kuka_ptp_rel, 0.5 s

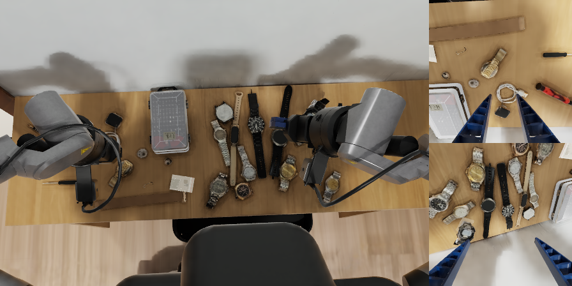R joints -56 -82 45 -128 101 -71 -20, 371 -182 177, 28 22 -93, 8 96 25, 100. L joints -79 81 -82 -115 -91 -69 37, 340 266 102, 0 0 -100, 0 100 0, 36. Camera 132 8 1050, 23 -1 -97, -5 -100 0

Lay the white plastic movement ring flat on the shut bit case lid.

R: GRIP(101.0)
L: PTP_REL {A1 -3.96, A2 -12.53, A3 -5.80, A4 6.83, A5 -1.72, A6 3.08, A7 15.62}
L: GRIP(36.3)
